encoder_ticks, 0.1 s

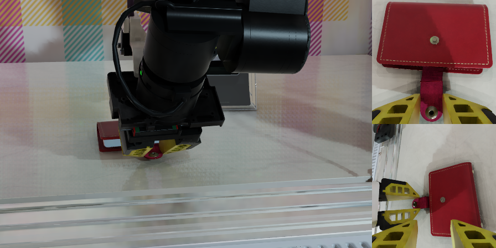R joints 35 111 72 -49 -49 -45, 212 -2 83, -41 63 -66, 87 5 -50, 29. L joints -85 108 56 -41 -40 -94, 130 27 16, 63 10 -77, 15 -99 -1, 19. Camera -373 65 197, 94 -14 -30, -14 -99 0
2450,3306,2866,1485,1495,1533,29,1077,3282,2684,1583,1591,976,19

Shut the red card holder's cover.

2450,3309,2869,1479,1498,1525,28,1077,3282,2684,1583,1591,976,0
